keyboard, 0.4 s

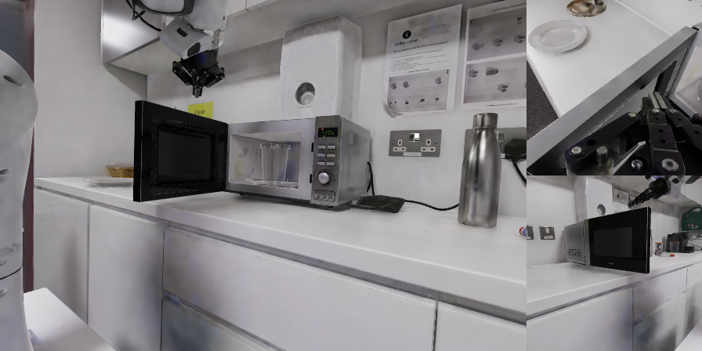R -182 -180 712, -26 48 84, 95 -1 30, 0. Camera 120, 0 4 100, 100 -4 0

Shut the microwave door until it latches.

> a57 f2 w23 k7 e1 l2
